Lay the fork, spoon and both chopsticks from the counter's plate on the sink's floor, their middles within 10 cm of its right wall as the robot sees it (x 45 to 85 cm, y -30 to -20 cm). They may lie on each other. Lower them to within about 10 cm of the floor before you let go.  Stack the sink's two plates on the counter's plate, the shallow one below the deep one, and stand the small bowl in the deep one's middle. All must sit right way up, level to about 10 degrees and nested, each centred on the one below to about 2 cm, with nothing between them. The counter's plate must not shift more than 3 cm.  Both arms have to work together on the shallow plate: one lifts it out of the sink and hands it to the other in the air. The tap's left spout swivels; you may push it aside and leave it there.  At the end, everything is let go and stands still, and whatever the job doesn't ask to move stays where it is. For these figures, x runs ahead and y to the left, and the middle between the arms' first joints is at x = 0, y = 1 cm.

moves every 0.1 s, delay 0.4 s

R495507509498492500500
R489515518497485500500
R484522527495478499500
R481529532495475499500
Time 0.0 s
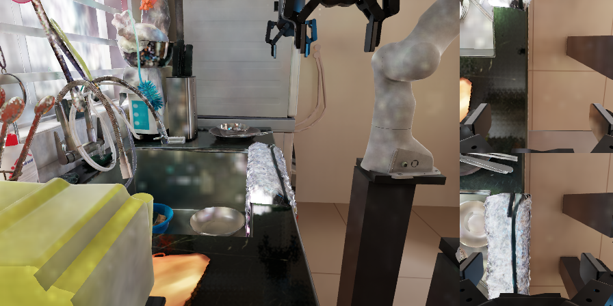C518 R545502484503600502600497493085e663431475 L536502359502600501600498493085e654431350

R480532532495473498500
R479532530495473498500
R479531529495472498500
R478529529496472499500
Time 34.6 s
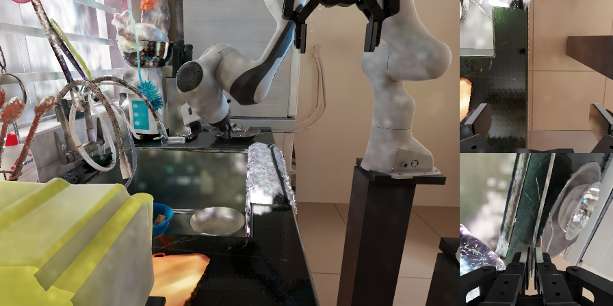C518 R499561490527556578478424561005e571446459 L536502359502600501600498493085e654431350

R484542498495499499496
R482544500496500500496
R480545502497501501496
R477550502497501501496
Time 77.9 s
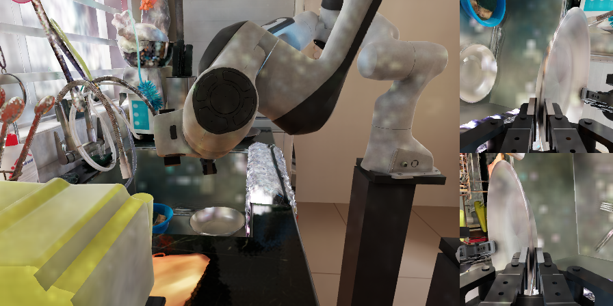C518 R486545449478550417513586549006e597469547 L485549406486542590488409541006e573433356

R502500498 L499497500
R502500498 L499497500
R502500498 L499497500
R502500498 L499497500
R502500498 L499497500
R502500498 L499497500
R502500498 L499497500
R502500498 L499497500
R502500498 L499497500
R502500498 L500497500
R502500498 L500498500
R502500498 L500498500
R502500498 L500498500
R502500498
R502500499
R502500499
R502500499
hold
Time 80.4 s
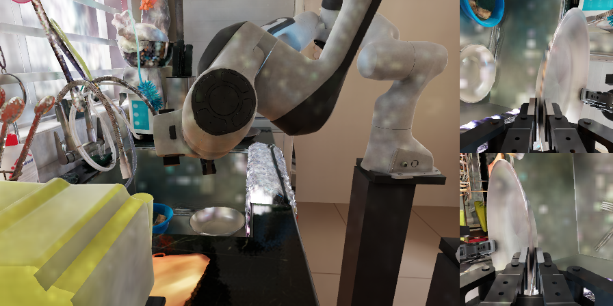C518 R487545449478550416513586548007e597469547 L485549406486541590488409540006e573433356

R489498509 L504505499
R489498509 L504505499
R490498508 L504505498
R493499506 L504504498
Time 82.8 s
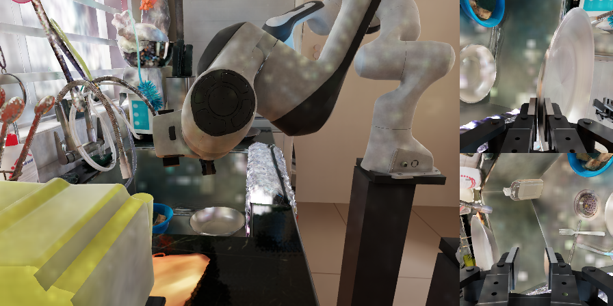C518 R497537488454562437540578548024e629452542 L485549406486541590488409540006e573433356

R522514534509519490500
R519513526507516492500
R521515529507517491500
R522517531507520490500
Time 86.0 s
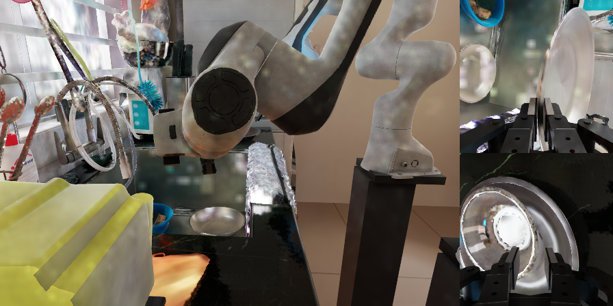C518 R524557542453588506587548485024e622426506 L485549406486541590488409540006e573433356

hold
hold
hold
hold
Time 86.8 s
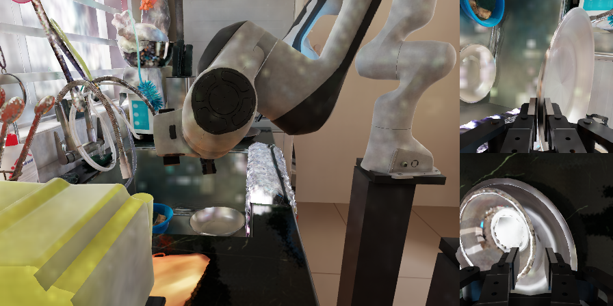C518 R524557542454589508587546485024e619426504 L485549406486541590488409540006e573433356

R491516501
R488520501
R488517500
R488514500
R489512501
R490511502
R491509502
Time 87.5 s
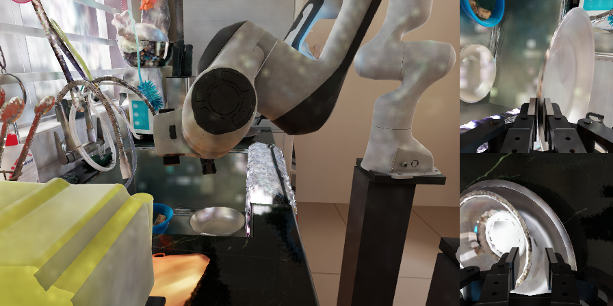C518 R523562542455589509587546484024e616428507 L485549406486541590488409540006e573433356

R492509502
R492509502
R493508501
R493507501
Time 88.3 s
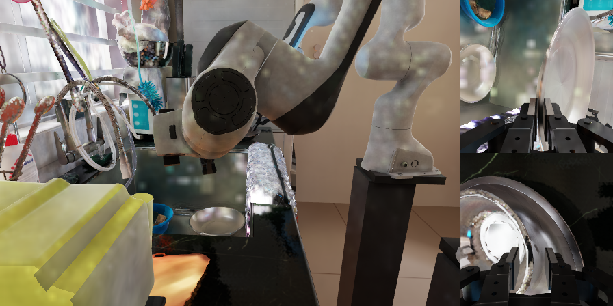C518 R520567542455589509587546483024e610431513 L485549406486541590488409540006e573433356

R496502502
R497502502500498501476
R497502501500498501476
R498502500500499501480
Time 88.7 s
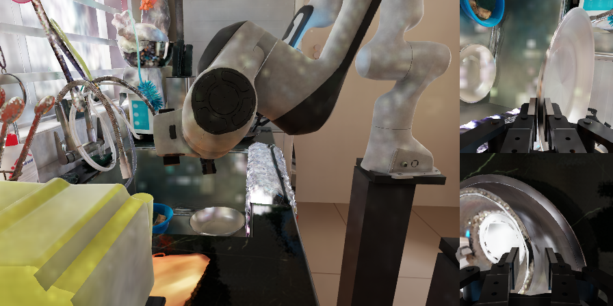C518 R519568542455589509587546483024e609432514 L485549406486541590488409540006e573433356

R499501500500499500489
R500501500500500500492
R500501499500500500492
R501500499500500500492
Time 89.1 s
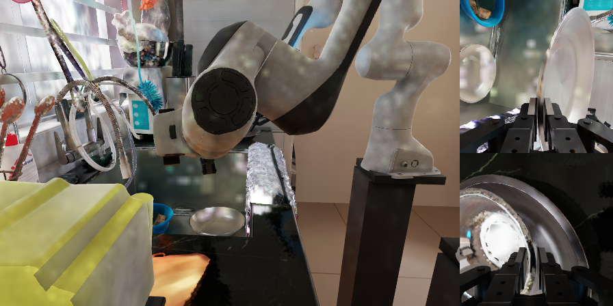C518 R518568543454588508587547485008e609432515 L485549406486541590488409540006e573433356

hold
hold
hold
hold
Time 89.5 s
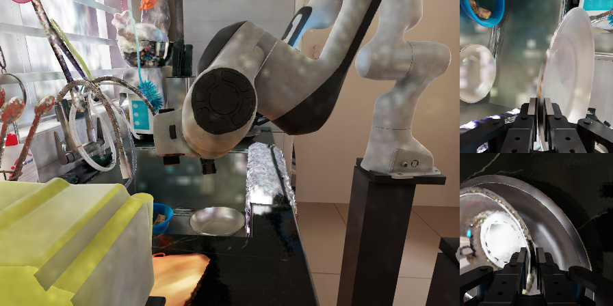C518 R518568543453588508587547485008e610432516 L485549406486541590488409540006e573433356

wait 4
R501486499 L502499515499500500494
R501472499 L505499530498500500494
R503460501 L508498543497500500494
R507465504 L509497538
R517472513501502495492 L512496539
R525479519501503494492 L513496537498498498494
R528481524500503494492 L513496539497498498494
R525488520500503495492 L512497531497498498494
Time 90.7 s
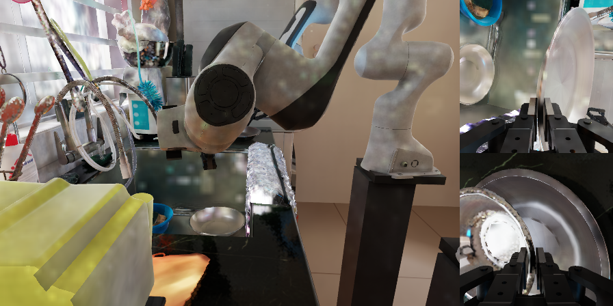C518 R515559542449586506585551487008e615430512 L486549416486543589490410542006e574433359

R527496524500503495492 L512496533497498498494
R529503527500502496492 L512496535498498498494
R532506531500501496492 L513496539498498497494
R526506524499500496492 L511497532498498497494
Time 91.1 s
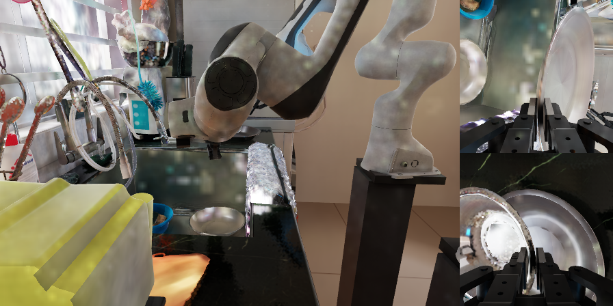C518 R520551548451587508585550485008e622426505 L489548428486546588491411545006e576432363

R526505526499499497492 L510497534498498497494
R525504528 L508496536498498498494
R527503533 L507496541497498498494
R522501528 L504496534498498498494
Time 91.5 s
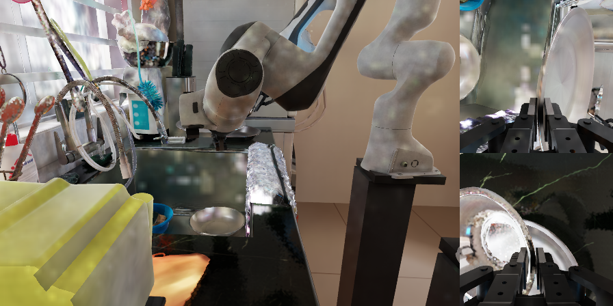C518 R528551557452587511586549483008e626426504 L492547439487548587490412547006e578432366

R522500530498499499492 L504496537498498498494
R523500531 L504497539498498498494
R525500535498500499492 L504498543498498498494
R521500529 L502500536498498498494
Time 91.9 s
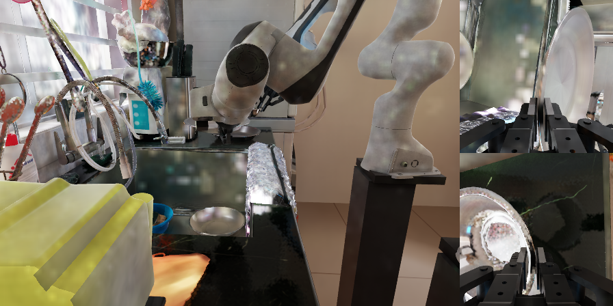C518 R535552565453588511586548483008e630427506 L496547450487551585490414550006e580431369

R514500518 L502502539498498498494
R506499508 L501504541498498497494
R502500502499498498492 L501505546498498497494
R502500501499498498492 L499506538498498497494
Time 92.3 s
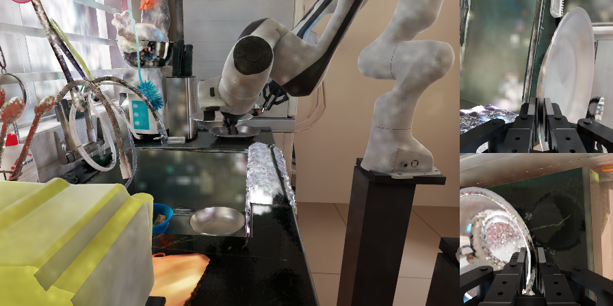C518 R541552574453588511586548481008e633428508 L499544461486553584490415552006e581432373

R502500501499498498492 L499506540498498498494
R502500501499498498492 L499505542498498498494
R502500502 L500505547498498498494
R503500503 L499505540498498498494
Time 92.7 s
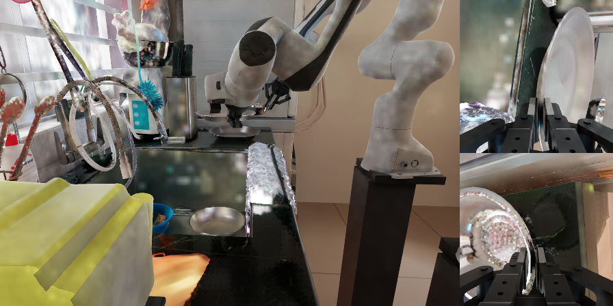C518 R543552576453587511585549481008e635428509 L502543473487555582490416554006e581433376

R503500503 L499505542498498497494
R503500502 L499505543498498497494
L499505547497498498494
L498506539498498498494
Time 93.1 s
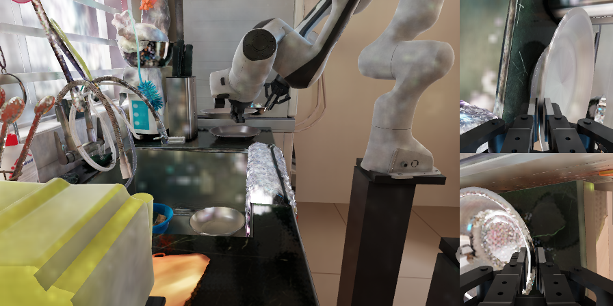C518 R542552576453588509586548483008e635428509 L504543484487557581490418556006e580435381

L499507542497498498494
L499508543497499498494
L498507545497499498494
L497507540498499499494
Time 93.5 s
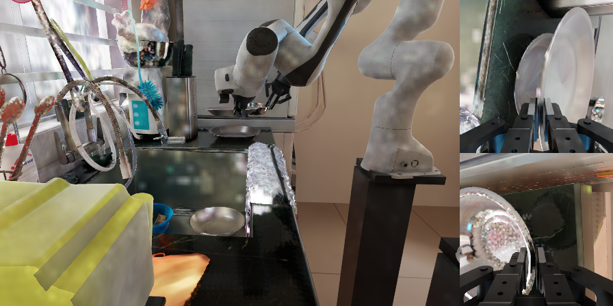C518 R543552576454588509586547482008e635428509 L507542495486559580489419558006e579438386

L496513534
L495518527498498499494
L493521522498498498494
L493521519
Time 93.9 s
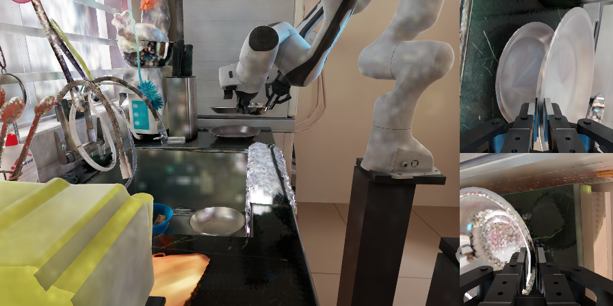C518 R543552576454588509586547482008e635428509 L509542506487561578489421560006e578441392

L492518516
L492515514
L493513513
L494512513
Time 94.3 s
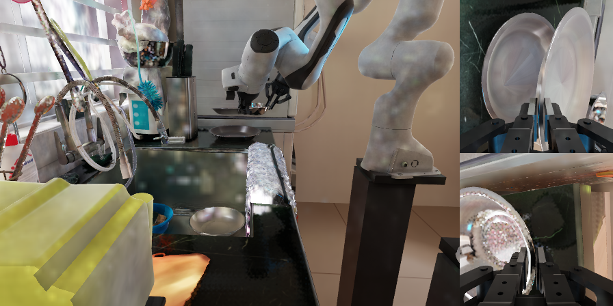C518 R543552576454588509586547482008e635428509 L511545512487562577488422561006e577445396

L494512513
L495512512
L494510510
L494509508
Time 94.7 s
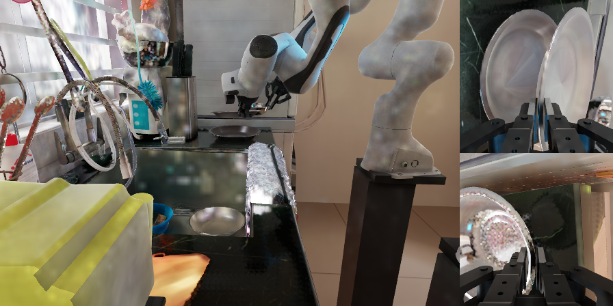C518 R543552576454588510586547482008e635428509 L511548515487562577488422561006e576447398

L493507506
L493506505
L493506505
L494506504
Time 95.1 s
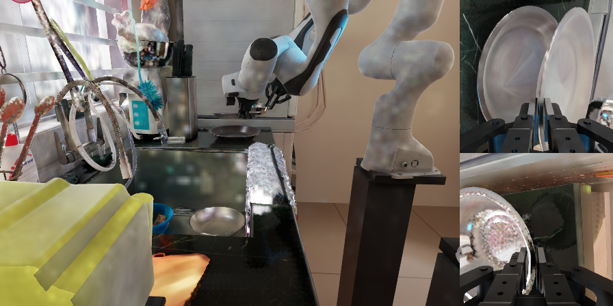C518 R543552576454588510586547482008e635428509 L511549517487563577488422561006e575449400

L495506504
L496505503
L497502502
hold
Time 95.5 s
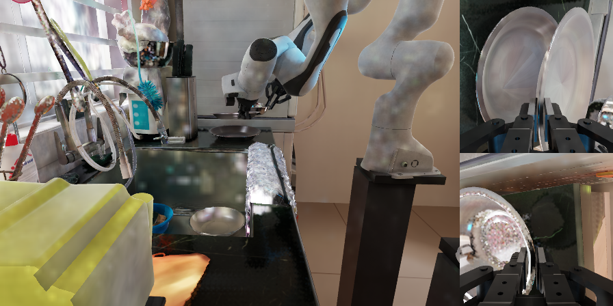C518 R543552576454588510586547482008e635428509 L510550517487562577488422561006e575450400

hold
L500498499
L501498498
L501499498
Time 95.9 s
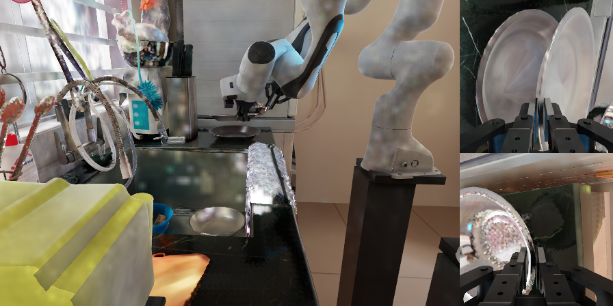C518 R543552576454588510586547482008e635428509 L509551518487563577487422561006e574451401

L501499498
L501499498
L502499498
L502499498
L502499498
L502510498499501501494
L502518497
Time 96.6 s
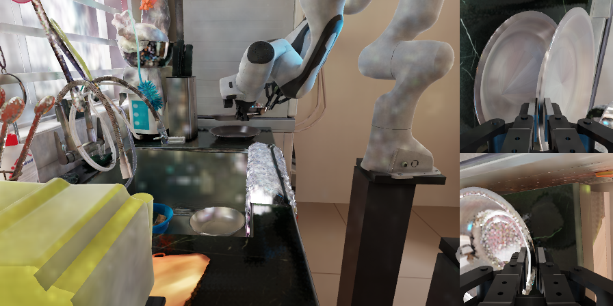C518 R543552576454588509586547482008e635428509 L509551518486563577486422561006e573452401

L502524497
L501522498
L500521499
L499517501
L498515502
L497512504
L496511504
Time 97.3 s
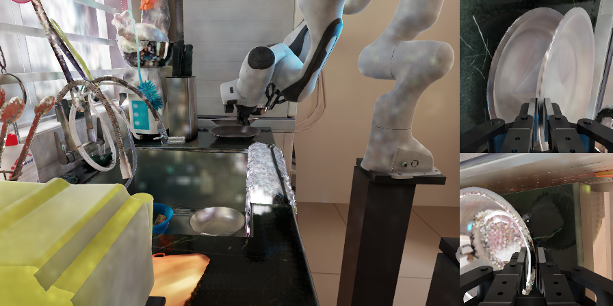C518 R543552576454588509586547482008e635428509 L510556517487564576487423562006e572453402

L496511505502501502494
L495510505
L495509505
L495508506
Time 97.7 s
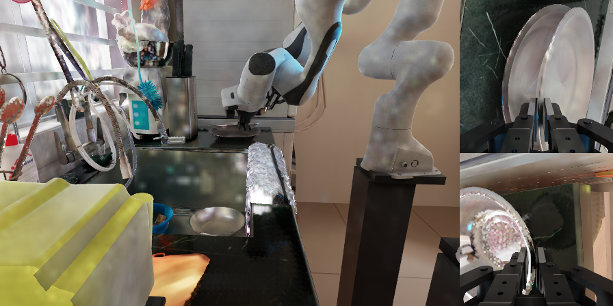C518 R543552576454588509586547482008e635428509 L511560516488564576487423563006e572454402

L496506506
L496504507
L497503507502500502514
L497502507502500502510
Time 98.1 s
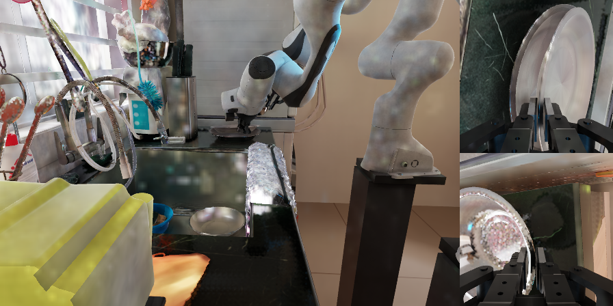C518 R543552576454588509586547482008e635428509 L510562516487564575487423563006e571455403

L497502506502500501510
L497503505
L497503505
L498503504
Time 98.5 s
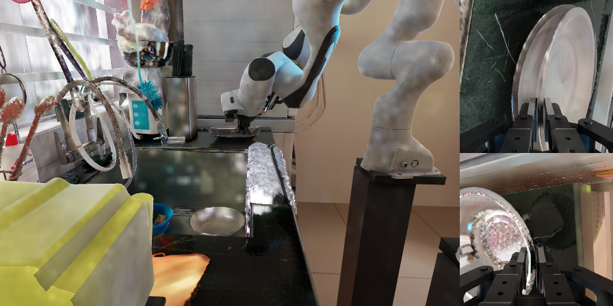C518 R543552576454588509586547482008e635428509 L510563516487564576487423563016e571456403

L499502503
hold
hold
hold
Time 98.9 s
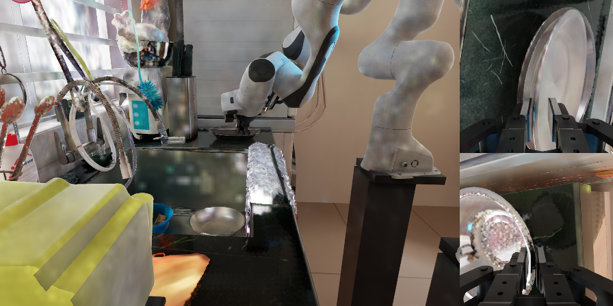C518 R543552576454588509586547482008e635428509 L509563517487563576488422562016e570457404

hold
hold
hold
hold
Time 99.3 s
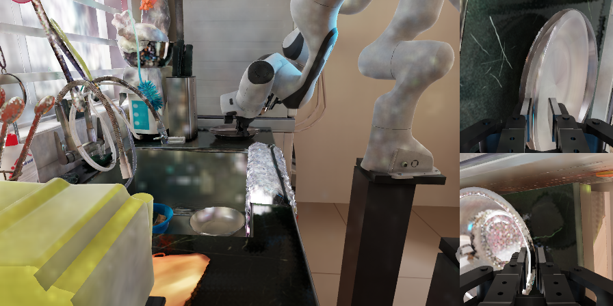C518 R543552576454588509586547482008e635428509 L509563518487563577488422562016e570457404

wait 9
L502492489
L504484480
L505477469499501500514
L506472461499502500514
L499474453496506500511
L493479448494510500500
L490485450492511499500
L486491449490513498500
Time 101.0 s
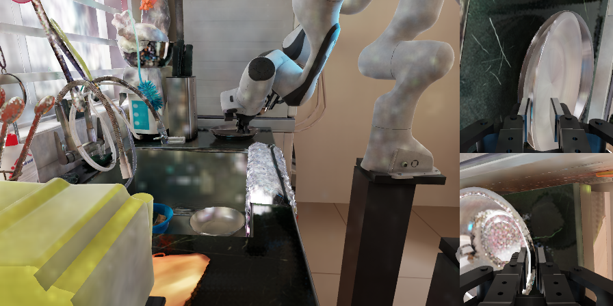C518 R543552576454588509586547482008e635428509 L509559514486563577488422561028e571453400

L485494449489514498500
L486495453489513498500
L485495454489513499500
L484495454488514499500
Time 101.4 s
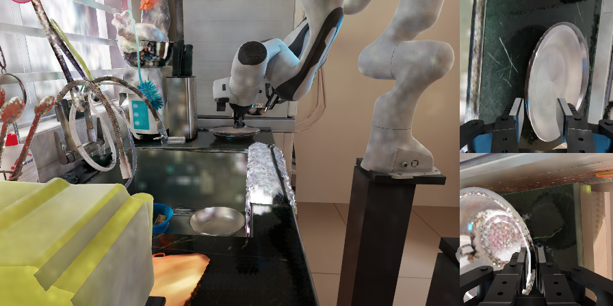C518 R543552576454588509586547482008e635428509 L505553502493566575497425566030e573446393

L485496458489513499500
L482501458488514500500
L478506460487515501500
L480507469489512501500
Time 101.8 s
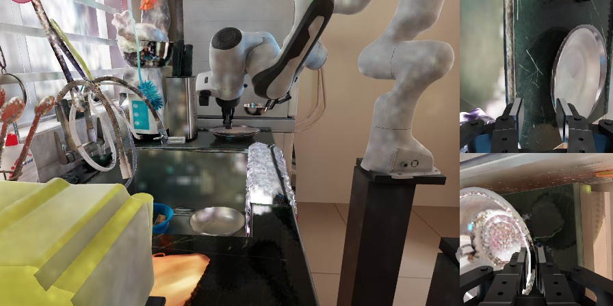C518 R543552576454588509586547482008e635428509 L499551489505573568509432573030e572443388

L478516472489512502500
L477525474488513503500
L479528479489512503500
L477536480489513503500
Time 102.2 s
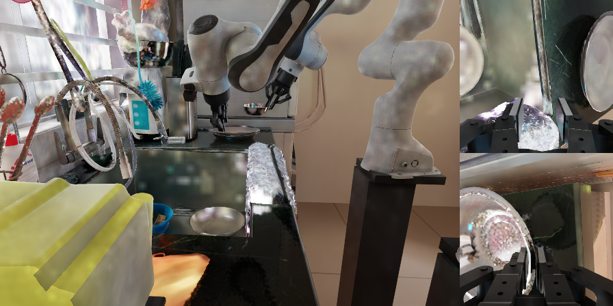C518 R543552576454588509586547482008e635428509 L494551476513580558521440577030e571442385

L476541481488514504500
L476542482489514505500
L476546483490513505500
L476548485491513505500
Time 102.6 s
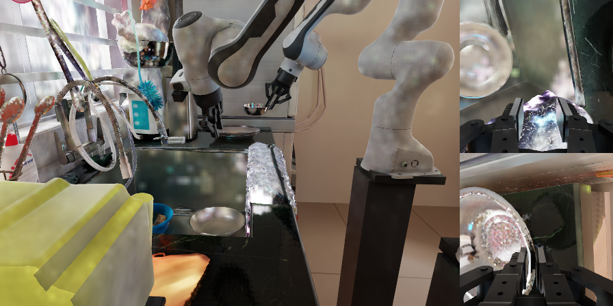C518 R543552576454588509586547482008e635428509 L491555469517585549531448580030e569444385

L477551485491513504500
L480539491493510503500
L481540493494509503500
L481543494495509503500
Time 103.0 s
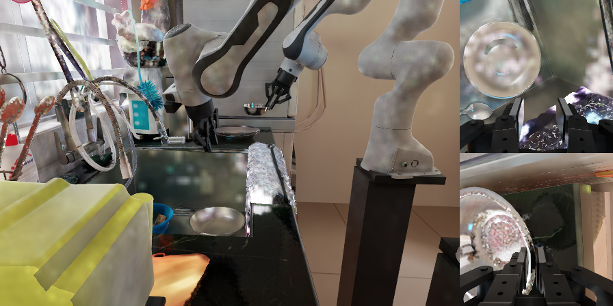C518 R543552576454588509586547482008e635428509 L486567462519591537543458580030e564450388

L480548493495509503500
L482540495496507503500
L482543496497507503500
L481546497498506503500
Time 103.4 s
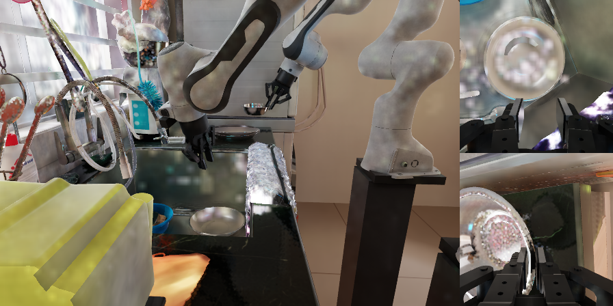C518 R543552576454588509586547482008e635428509 L483577458520593531551463578030e559457390

L480551497499506503500
L481542498499505503500
L479545498499505503500
L479548499500505504500
